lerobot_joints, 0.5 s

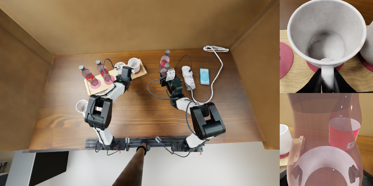R joints 16 105 43 48 0 0, 477 -115 145, 94 26 -23, 27 -96 0, 58. L joints -15 113 69 -5 -25 -25, 497 190 77, 68 25 -68, 35 -94 0, 13. Camera 56 25 879, 34 4 -94, 1 -100 -4
{"right_j1.pos": 15.7, "right_j2.pos": 104.9, "right_j3.pos": 43.0, "right_j4.pos": 48.5, "right_j5.pos": 0.3, "right_j6.pos": 0.2, "right_grip.pos": 62, "left_j1.pos": -15.2, "left_j2.pos": 113.2, "left_j3.pos": 69.5, "left_j4.pos": -5.5, "left_j5.pos": -25.3, "left_j6.pos": -25.1, "left_grip.pos": 14}

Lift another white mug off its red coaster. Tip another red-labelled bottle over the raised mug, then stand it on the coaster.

{"right_j1.pos": 17.5, "right_j2.pos": 100.4, "right_j3.pos": 49.2, "right_j4.pos": 37.3, "right_j5.pos": -1.7, "right_j6.pos": -0.2, "right_grip.pos": 18, "left_j1.pos": -12.8, "left_j2.pos": 100.5, "left_j3.pos": 66.9, "left_j4.pos": -10.9, "left_j5.pos": -18.0, "left_j6.pos": -16.5, "left_grip.pos": 0}
